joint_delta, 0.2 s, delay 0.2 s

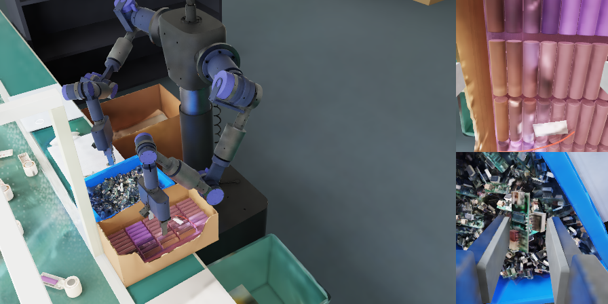R joints 155 -106 -112 -58 28 109 83, 420 111 177, -2 26 -96, -50 -84 -22, 24. L joints 58 81 -92 -109 -11 140 -20, 416 489 136, 2 3 -100, 4 -100 -3, 90. Camera 822 1504 1324, -45 -64 -63, -82 58 0

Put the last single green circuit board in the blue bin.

R520440518713478283572495 L498502502502501500498500
